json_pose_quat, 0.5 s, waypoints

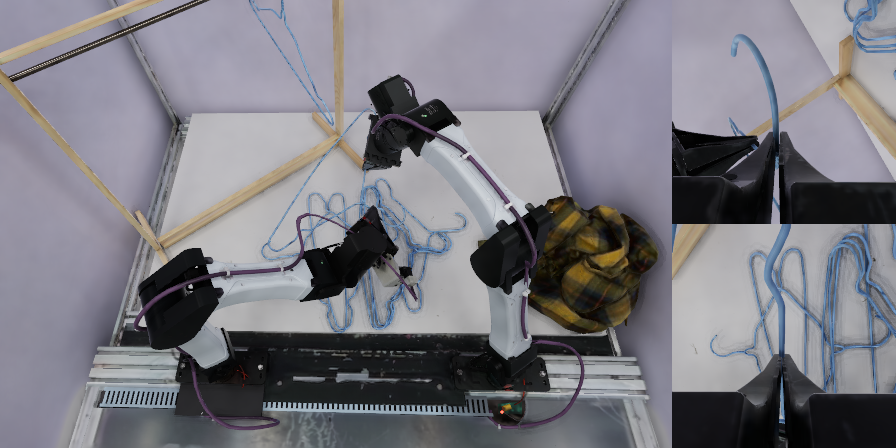R 401 -15 239, 48 31 -82, -3 -93 -37, 3. L 299 -29 192, 79 -45 -42, -13 55 -83, 4. Camera -160 16 962, 49 4 -87, 3 -100 -3
{"right": {"position": [0.401, -0.015, 0.239], "rotation": [0.177, -0.953, 0.059, -0.239], "gripper": 0.003}, "left": {"position": [0.299, -0.029, 0.192], "rotation": [0.364, -0.260, 0.801, -0.397], "gripper": 0.004}}

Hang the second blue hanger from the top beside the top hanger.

{"right": {"position": [0.402, -0.015, 0.240], "rotation": [0.179, -0.952, 0.059, -0.240], "gripper": 0.017}, "left": {"position": [0.299, -0.028, 0.195], "rotation": [0.365, -0.258, 0.803, -0.393], "gripper": 0.000}}
